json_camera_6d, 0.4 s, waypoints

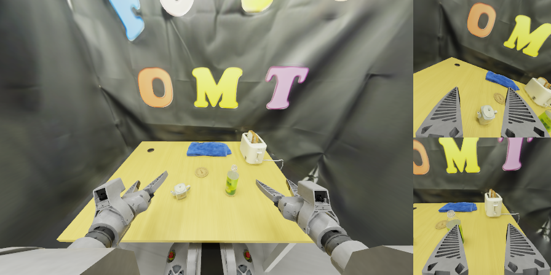R 279 190 499, -1 -16 99, 100 -1 1, 119. L -230 173 497, 1 -20 98, 94 -33 -8, 119. Base. Camera 648, 1 -86 -51
{"right": {"position": [0.279, 0.190, 0.499], "rotation": [-0.003, -0.987, -0.163, 1.000, -0.005, 0.013], "gripper": 0.119}, "left": {"position": [-0.230, 0.173, 0.497], "rotation": [-0.344, -0.921, -0.183, 0.939, -0.335, -0.079], "gripper": 0.119}, "base": [0.000, 0.000, 0.000]}

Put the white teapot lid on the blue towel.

{"right": {"position": [0.279, 0.190, 0.499], "rotation": [-0.003, -0.987, -0.163, 1.000, -0.005, 0.013], "gripper": 0.119}, "left": {"position": [-0.230, 0.173, 0.497], "rotation": [-0.344, -0.921, -0.183, 0.939, -0.335, -0.079], "gripper": 0.119}, "base": [0.020, 0.000, -0.002]}
